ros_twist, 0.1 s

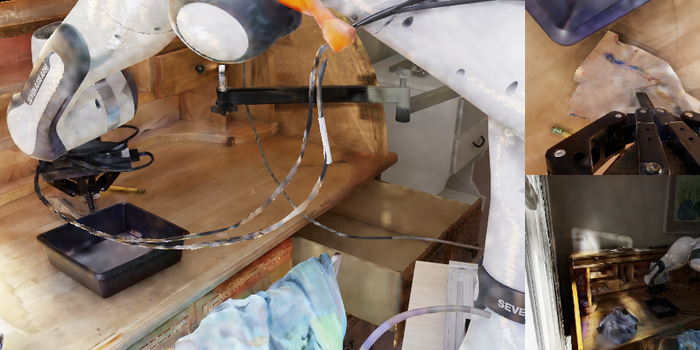R 694 -249 203, 11 -29 -95, 84 54 -7, 0. Camera 108 661 715, 26 -88 -40, -96 -28 0

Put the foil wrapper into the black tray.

twist: {linear: {x: 0.000, y: 0.015, z: 0.066}, angular: {x: 0.01, y: -0.01, z: 0.10}}
gripper: {position: 0.000}
